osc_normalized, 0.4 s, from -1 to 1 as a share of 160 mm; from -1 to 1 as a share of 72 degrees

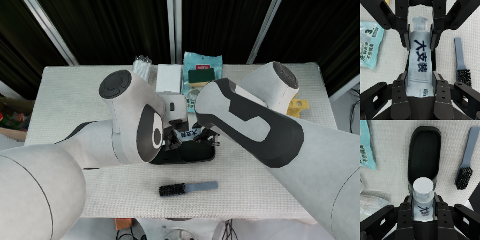R 439 -39 179, -6 45 -89, -99 -12 0, 29. L 430 25 172, 5 -34 -94, -99 -12 -1, 38. Camera 186 6 855, 40 1 -92, 5 -100 0

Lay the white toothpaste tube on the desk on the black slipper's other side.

[-0.005, 0.002, 0.003, 0.002, -0.001, 0.000, 1.00, 0.000, 0.000, 0.000, 0.000, 0.000, 0.000, 0.85]
